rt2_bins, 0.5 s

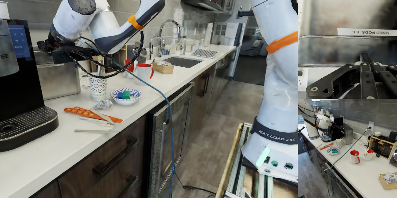R 818 239 209, 85 -15 -51, 18 98 0, 0. Camera 87 641 336, 48 -78 -40, -84 -54 5

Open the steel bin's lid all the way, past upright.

0 138 125 145 128 128 128 254
